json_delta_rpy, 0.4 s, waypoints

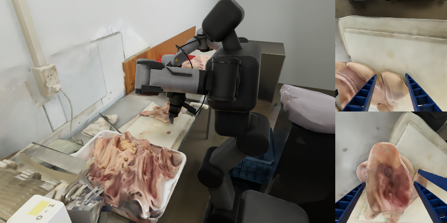R 327 -107 47, -12 22 -97, -45 86 25, 100. L 274 -13 29, 13 -25 -96, -6 96 -26, 56. Camera -89 910 677, 34 -78 -52, -92 -40 0

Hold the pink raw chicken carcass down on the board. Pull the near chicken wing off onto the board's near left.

{"right": {"position": {"x": 0.1, "y": 0.1, "z": 0.3}, "grip": 1.00}, "left": {"position": {"x": 7.3, "y": 3.2, "z": -2.0}, "rotation": {"roll": 0.1, "pitch": 0.7, "yaw": 0.3}}}
